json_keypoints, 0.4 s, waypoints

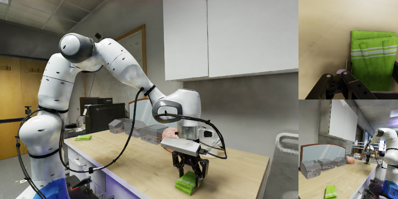R 360 -435 18, 1 0 -100, 0 100 0, 64. Camera -133 -703 352, 72 69 -4, 69 -72 -3
{"arm": {"points": [358.5, -435.9, 138.0, 359.4, -477.4, 17.9, 359.8, -393.3, 18.2]}}

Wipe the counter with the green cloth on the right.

{"arm": {"points": [374.5, -362.2, 140.1, 384.3, -400.2, 20.9, 366.0, -328.7, 19.4]}}
